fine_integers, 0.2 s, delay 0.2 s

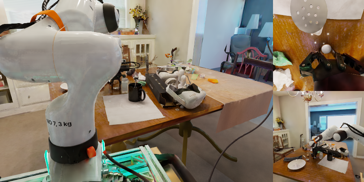R 718 -259 11, 0 1 -100, 5 100 1, 51. Camera -403 -35 416, 89 -30 -35, -32 -95 1
71760,-25914,1051,-831,-31382,-176,5089

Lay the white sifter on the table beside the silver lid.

71490,-26043,2590,-804,-31342,-65,5064
